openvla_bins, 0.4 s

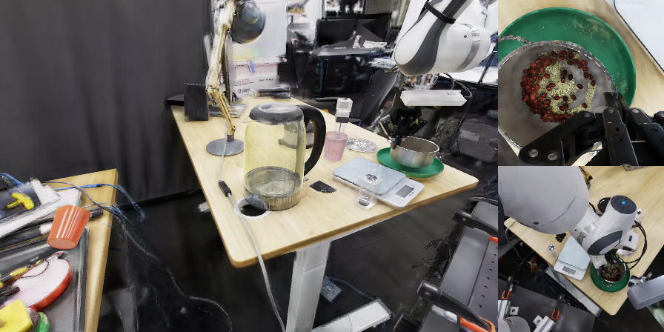R 448 -66 737, 2 87 49, -100 -2 7, 6. Camera 388, -1 -87 -49

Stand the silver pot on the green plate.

128 139 135 128 128 128 0
